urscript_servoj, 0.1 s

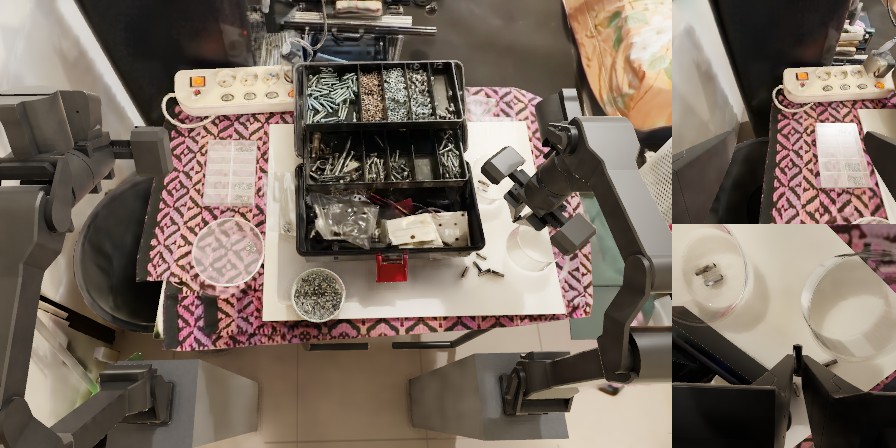R joints -1 92 76 -75 -2 52, 277 -305 102, -1 4 -100, -79 -61 -2, 4. L joints 0 69 73 -44 1 1, 349 308 257, 77 -1 -64, -2 -100 0, 86. Camera -20 15 848, 36 -2 -93, -2 -100 1
servoj([-0.0098, 1.5999, 1.3299, -1.3117, -0.0329, 0.9064]) # right
rq_move(243) # right
servoj([0.0080, 1.2051, 1.2793, -0.7656, 0.0192, 0.0152]) # left
rq_move(0) # left

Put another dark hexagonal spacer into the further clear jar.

servoj([-0.0359, 1.8321, 1.5757, -1.3268, -0.0646, 1.2331]) # right
rq_move(255) # right
